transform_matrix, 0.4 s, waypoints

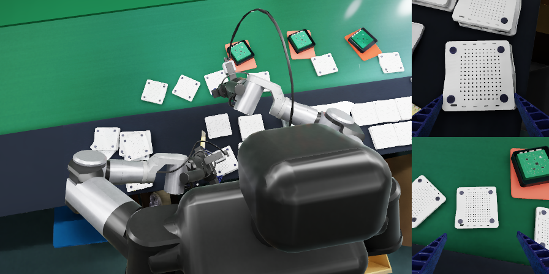R 517 -68 86, 60 11 -79, 18 -98 0, 103. L 197 33 16, 13 -57 -81, -97 -26 3, 103. Camera 74 106 1022, 24 -5 -97, -17 -99 1
right matrix: 0.778 0.180 0.602 0.517 0.140 -0.984 0.113 -0.068 0.612 -0.004 -0.791 0.086; gripper: 0.103
left matrix: 0.224 -0.966 0.128 0.197 -0.783 -0.257 -0.566 0.033 0.580 0.027 -0.814 0.016; gripper: 0.103

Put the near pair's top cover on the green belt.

right matrix: 0.779 0.180 0.601 0.515 0.140 -0.984 0.113 -0.070 0.612 -0.004 -0.791 0.089
left matrix: 0.227 -0.964 0.138 0.196 -0.779 -0.265 -0.568 0.032 0.584 0.022 -0.811 0.017; gripper: 0.090
